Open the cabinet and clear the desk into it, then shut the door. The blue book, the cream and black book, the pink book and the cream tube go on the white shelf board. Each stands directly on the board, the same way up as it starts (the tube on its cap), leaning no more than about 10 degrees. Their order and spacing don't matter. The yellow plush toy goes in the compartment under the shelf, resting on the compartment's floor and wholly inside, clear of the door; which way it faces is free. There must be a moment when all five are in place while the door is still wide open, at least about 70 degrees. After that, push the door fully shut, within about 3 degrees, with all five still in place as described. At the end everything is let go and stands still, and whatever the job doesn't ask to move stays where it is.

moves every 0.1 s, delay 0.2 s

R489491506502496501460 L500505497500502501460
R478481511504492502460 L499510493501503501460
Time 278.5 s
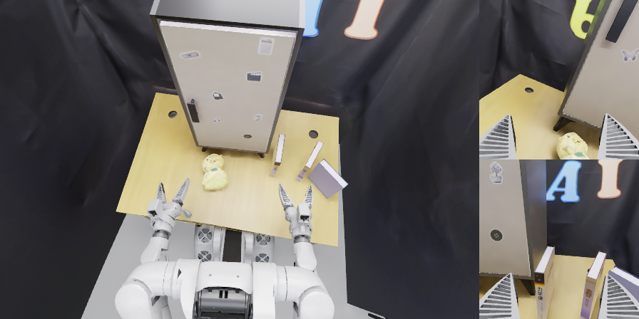C569 R560770323505536593600498495119e532729162 L430771328504536593595468508119e438727164

R474475514506490502462 L499513492501504501479e474488492
R483483510504493502487 L499508494e468490493
R483483510504493502495 L501508494500504501500
R477479513505491502500 L501511493501504501500
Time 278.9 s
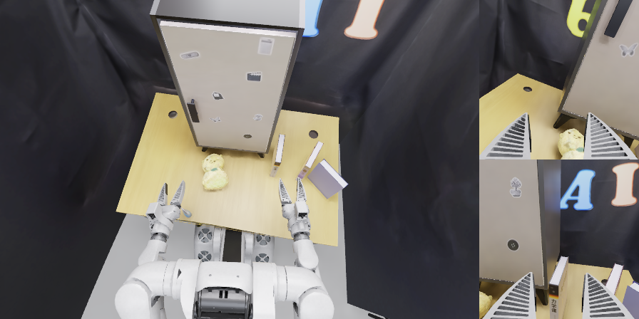C569 R553764327495531595600501505065e535733164 L429774326507535593595470504077e434725163

R474476515506490502500 L500513492501504501500e477490497
R483483510504494501500 L499509494e475491498
R482484510504494501500 L500511492501504501500
R475481512505493502500e517519515 L499514490501506501500
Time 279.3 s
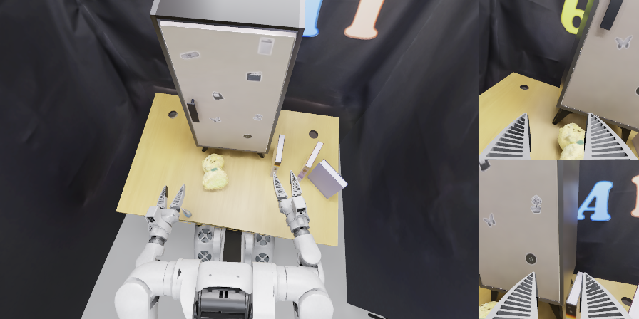C569 R545757332483525595599502517061e539740168 L429778324511534593596471499077e426722162

R481485510504494502500e515515512 L499512492500504501500
R479488510503495501500 L499512492501504501500
R474486512503495501500 L499516489502506502500
R471484514504495501500 L497520487501506502500
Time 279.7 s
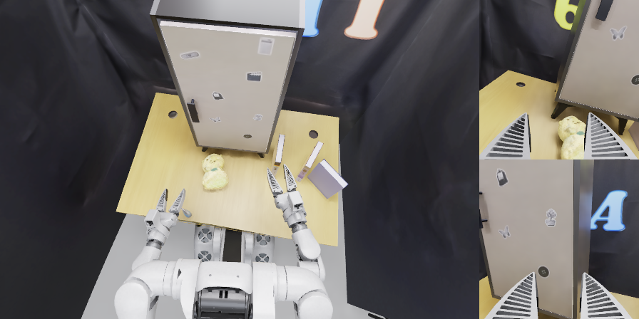C569 R537751336475519595597504525061e544745172 L429783320517534593596473492077e421720162

R471484515505496501500 L497519488501506502500
R470486514504496501500 L498519488502507503500
R470487514504497500500 L498519488502507503500
R470488514504498500500 L497519488502506503500
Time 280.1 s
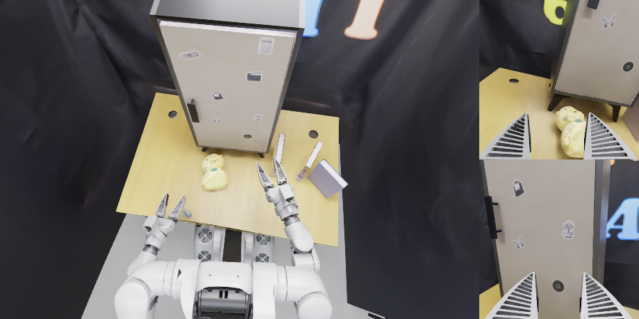C569 R525745342469514594595504531061e547752179 L428790315525533591595475483077e417720163

R470489514504498501500 L497519489502506503500
R470490514503498501500 L497520489501506503500
R470490515503499500500 L498520489501506503500
R470490515504499500500 L498519489502506503500
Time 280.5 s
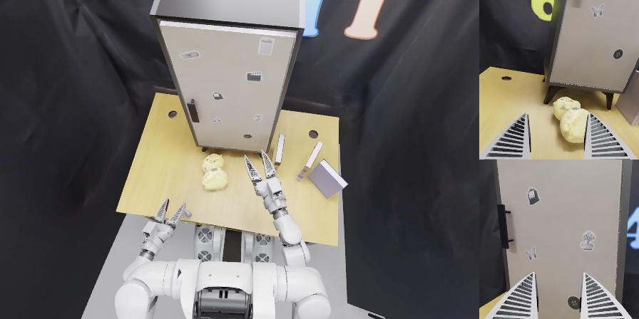C569 R513741348465509593594504534061e547758187 L427798310532531590594479474077e414722165

R470491514504499500500 L497519490502505503500
R470491514503500500500 L497520490502505504500
R470491514503500500500 L497520490501505504500
R470492515503501500500 L497520490501505503500
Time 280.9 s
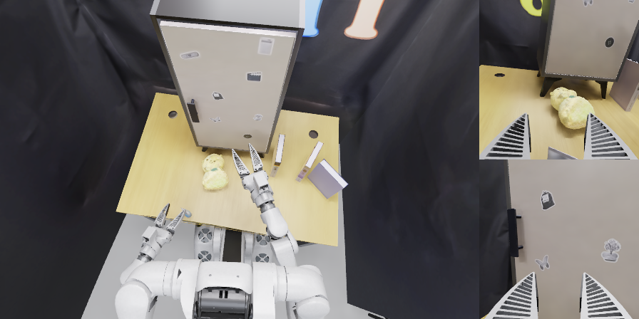C569 R500739353464505593593503536061e546763196 L426806305538531587593483466077e411726167

R470492515503501500500 L498520490502505503500
R470492515503501501500 L498520490502505504500
R470492515503501501500 L497520491502505504500
R469491514503501501500 L497520491501504503500
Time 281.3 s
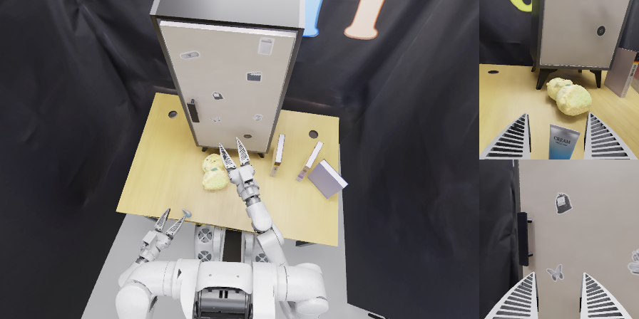C569 R488737359465502594594502535061e542766205 L425815301542531585591487460077e409730170

R469490514503501500500 L497520491501504503500
R469490514503501500500 L498520491502504504500
R469490515504501501500 L498520491502504504500
R471490513503500501500 L498518492502504503500
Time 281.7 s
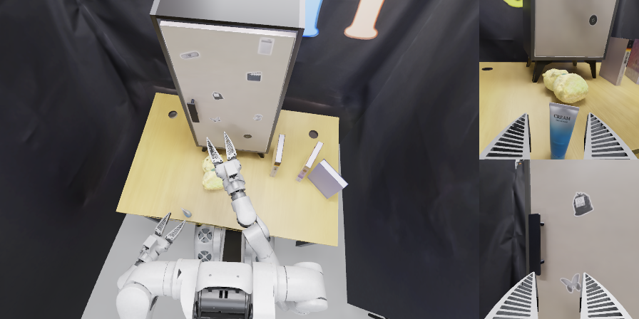C569 R475735365466500594594501534061e535768212 L424823296546531583588492454077e407735174

R476492511503500501500 L499515493501503503500
R481492509 L499512495501503503500
R488495505 L500507497
R491494504 L499506498
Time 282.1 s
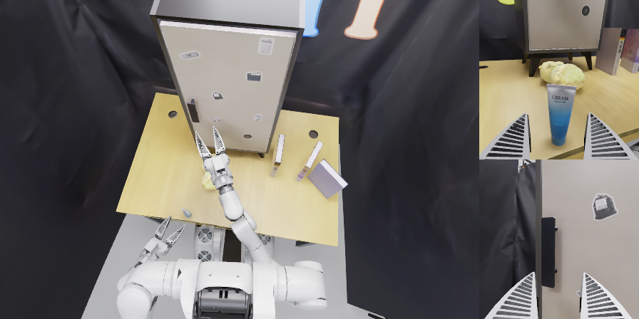C569 R464733370466496594594500534061e529768219 L423830293549532582587496450077e406739178

R490495504 L500506497501501501500
R489495504502501500500 L500506497
R491496503 L500505498500502501500
R493496502 L501504499
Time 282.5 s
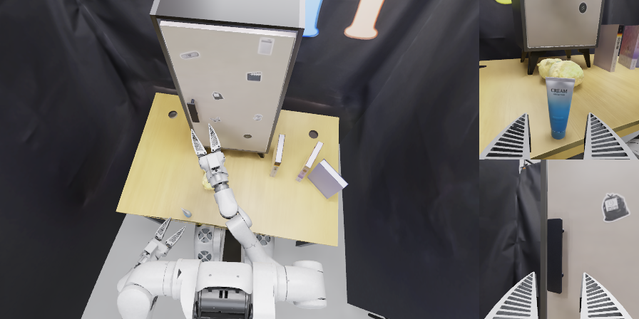C569 R460732372467495594594500534061e526767222 L423833291549531581586497449077e405741180

R494495502 L501504499
R494496502 L501504498501501501500
R494496502 L501504498
R494496502 L501503499500501501500
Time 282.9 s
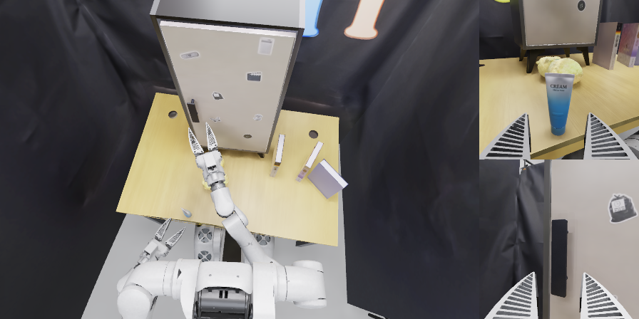C569 R458732373467495594594500533061e525767223 L423834291550532581585498448077e405742182

R496496501 L501502499
R498497500e503502504
R499497500e504502503
R498498500
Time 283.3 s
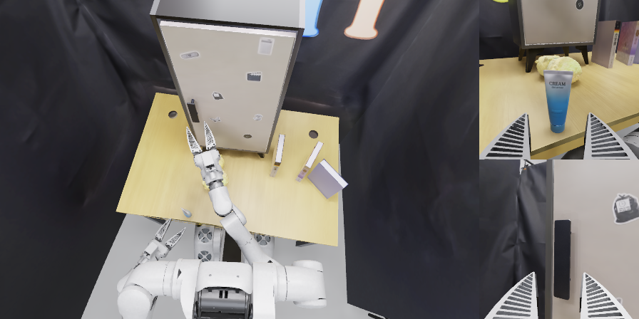C569 R456731374467494594594500533061e524767224 L423835290550532580585499447077e405743182

R498499499
hold
hold
hold
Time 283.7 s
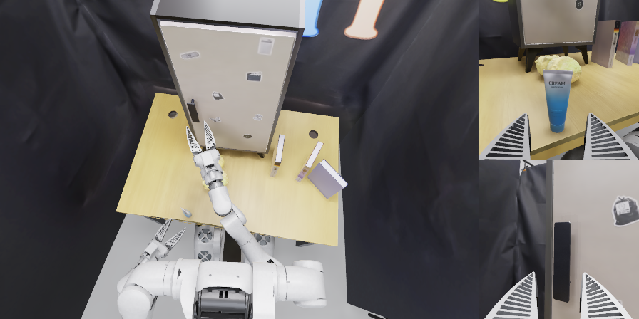C569 R456730374467494594594500533061e524767225 L423835290550532580585499447077e405743183

hold
R497499509501502500500 L506504513501501500500
R495499519501504500500 L511509526
R493496523501504501500 L514510532
R494493523501505501500 L515511531
R496493524501505500500 L516511531
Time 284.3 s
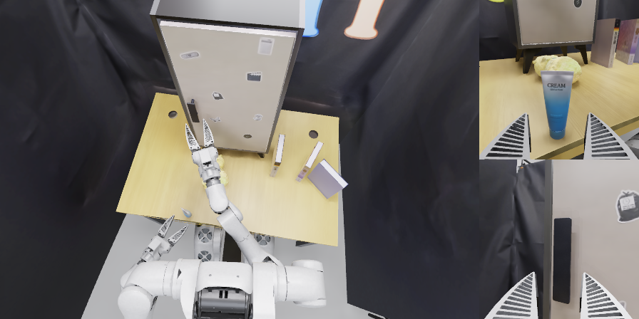C569 R454731378470494595595500530061e522766229 L426838296551531580584500446077e405746186

R495493525501505500500e491495527 L516510532
R499494516501504500495e497498520 L510506520500500500495
R499494505501501500495 L503502507500500500495
R499497501500500501489 L500502501500500499489
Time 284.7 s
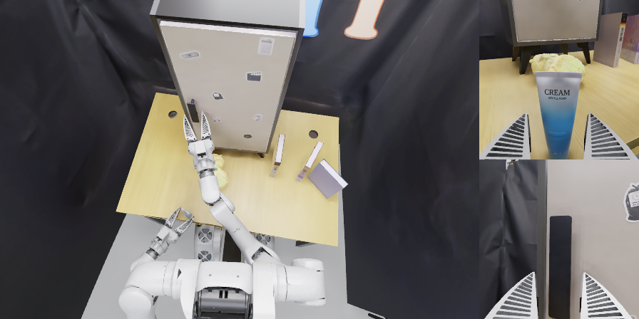C569 R453730387477494597597499523061e517764236 L433841307552531580584500446076e407751191

R500499501500500501489 L500502500500500499489
R501499501500500500489 L500499501500499500489
R501499501500500500489 L500498501500499500489
R501499500500500500489 L500501499499500499489
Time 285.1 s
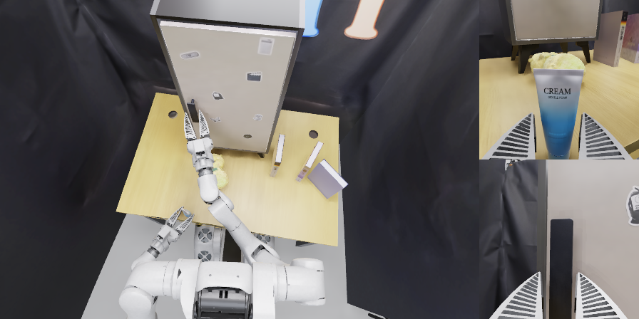C569 R452730388477493597597500523044e517764238 L433842308552531580584500445060e407752192

R500500500500500500489 L500502499499500499489
R499500500500500500489 L499501500500499500489
R499500500500500500489 L499500500500499500489
R499500500500500500495 L499500500500500500489
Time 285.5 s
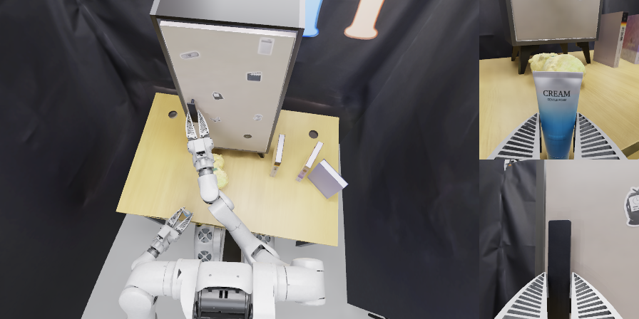C569 R453729388477493597597500523031e517764238 L433842308552531580584500446046e407752192

R499500500500500500495 L500500500500500500489
R499500500500499500495 L500500500500500500495
R499500500500499500505 L500500500500500500495
L500500500500500500495
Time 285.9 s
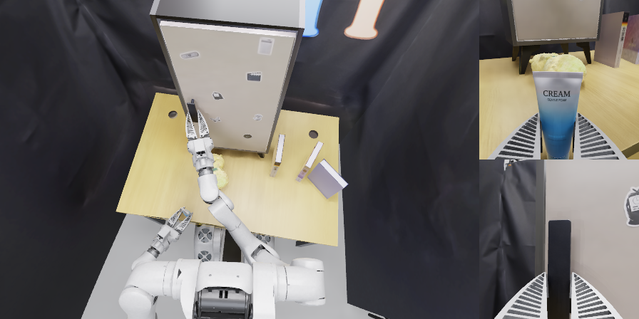C569 R453729388477493597597500523031e517764238 L433842308551531580584500446044e407752192

L500500500500500500505
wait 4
R499500485500497500500 L500487500
R500500470500494500500 L500475500
R503500463500493500500 L499469499
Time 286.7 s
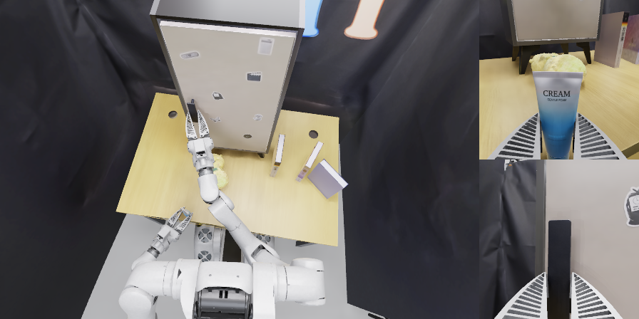C569 R453729387476493597597500524031e518764237 L433841308552531580584500446044e407751191

R505501462500493500500 L499469498
R507501463500493500500 L499469499
R508501463500493500500 L499468499
R510501464500494500500 L499481499
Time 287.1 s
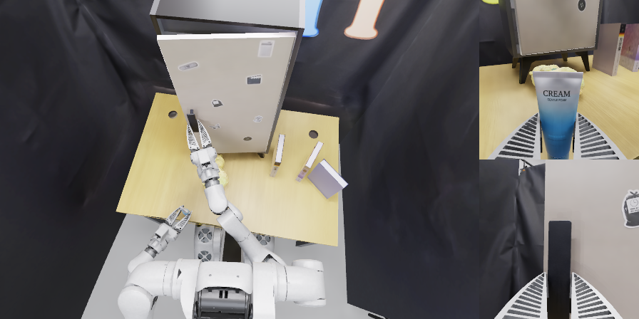C569 R454729374468493594595499533031e526767228 L434830308552531580584500445044e407745184

R511501464500494500500 L499494499
R513501465500493500500 L498498500
R514502465500493501500 L498498501
R515502466500493501500 L498498501
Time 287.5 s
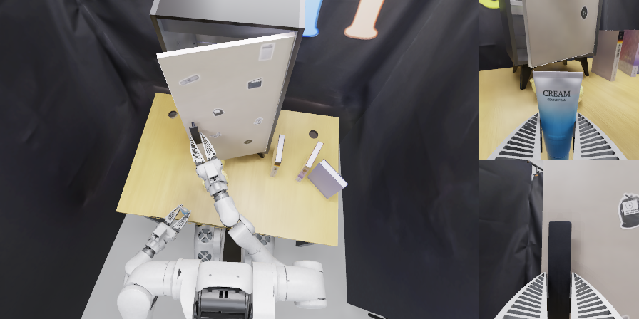C569 R457729360459493591591499541031e536769218 L434824308552532579584500445044e406741180

R516502466499493500500 L499498501
R518502467499493499500
R519502468500493500500
R521502469500493500500
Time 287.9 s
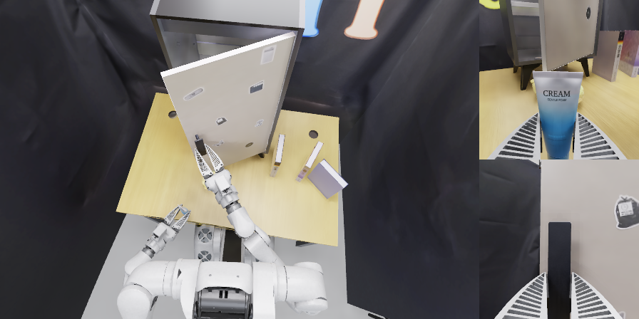C569 R463729347450493586587500550031e550767207 L433824308552531580584500446044e406741180

R522502470500493500500
R524502471500494500500
R525502472499494499500
R526503474499494499500
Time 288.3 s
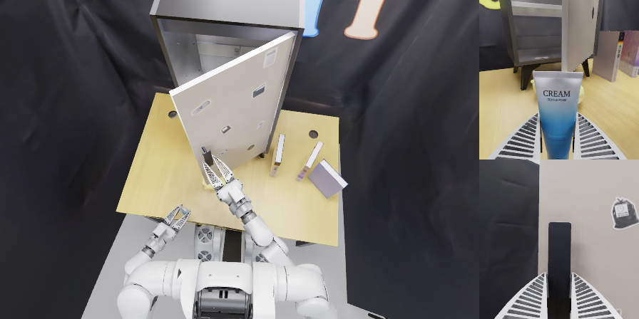C569 R471729335442492581581500559031e564761196 L433823308552531580584500446044e406741180

R527503475500494500500
R528503476499494500500
R529503478499494500500
R529503480499494500500
